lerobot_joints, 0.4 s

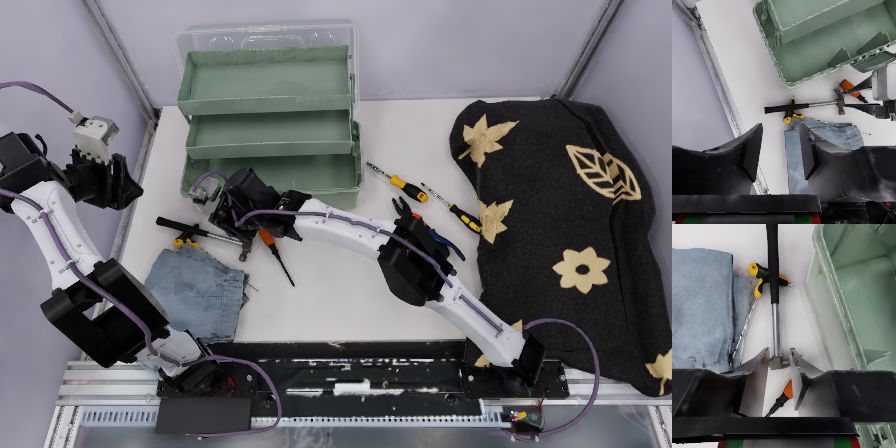R joints 60 147 130 -20 -6 -11, 317 281 92, 29 75 -60, 95 -30 8, 27. L joints 40 85 83 -57 44 49, 321 448 252, 74 -29 -61, -36 -93 1, 43. Camera -175 10 948, 50 4 -86, 1 -100 -4
{"right_j1.pos": 59.9, "right_j2.pos": 146.6, "right_j3.pos": 129.6, "right_j4.pos": -20.5, "right_j5.pos": -6.3, "right_j6.pos": -11.2, "right_grip.pos": 31, "left_j1.pos": 40.1, "left_j2.pos": 84.7, "left_j3.pos": 82.7, "left_j4.pos": -56.7, "left_j5.pos": 43.6, "left_j6.pos": 48.7, "left_grip.pos": 51}

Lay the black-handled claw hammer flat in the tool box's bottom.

{"right_j1.pos": 61.6, "right_j2.pos": 155.1, "right_j3.pos": 132.7, "right_j4.pos": -15.5, "right_j5.pos": -4.0, "right_j6.pos": -15.9, "right_grip.pos": 32, "left_j1.pos": 40.1, "left_j2.pos": 84.7, "left_j3.pos": 82.7, "left_j4.pos": -56.7, "left_j5.pos": 43.6, "left_j6.pos": 48.7, "left_grip.pos": 52}
